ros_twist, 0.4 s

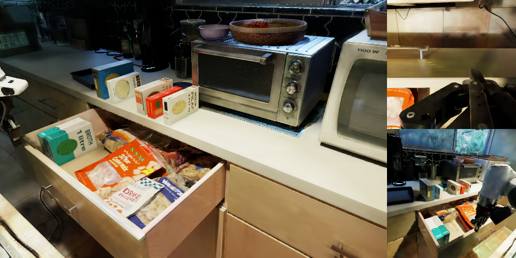R 243 293 249, 3 2 -100, 3 100 2, 1. Camera 31 -589 673, 69 53 -49, 60 -80 -3

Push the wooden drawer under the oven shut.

twist: {linear: {x: -0.003, y: -0.003, z: -0.088}, angular: {x: -0.01, y: -0.01, z: 0.01}}
gripper: {position: 0.001}
